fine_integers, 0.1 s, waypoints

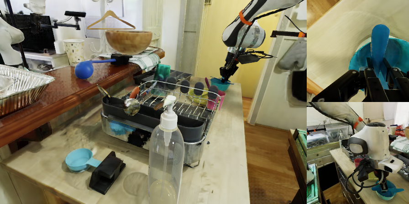R 426 -463 56, 13 -9 -99, 57 82 0, 16. Camera 399 615 390, 36 -82 -44, -91 -42 3
42577,-46256,5556,8953,28563,-709,1592

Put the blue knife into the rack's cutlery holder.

42468,-46187,6457,8924,28576,-685,13
